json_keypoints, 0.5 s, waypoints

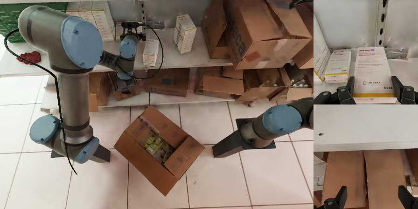R 372 -538 423, 49 1 -87, 0 -100 -1, 88. L 592 136 122, 87 -4 -50, -5 -100 0, 67. Camera -210 27 853, 42 0 -91, -4 -100 -1
{"right": {"points": [313.0, -538.8, 527.9, 371.7, -484.3, 423.5, 371.8, -591.9, 422.9]}, "left": {"points": [488.2, 140.7, 181.5, 589.9, 92.5, 121.4, 594.2, 179.1, 121.7]}}

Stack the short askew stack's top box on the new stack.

{"left": {"points": [555.7, 170.3, 156.4, 660.2, 129.6, 95.6, 658.2, 216.2, 95.8]}}
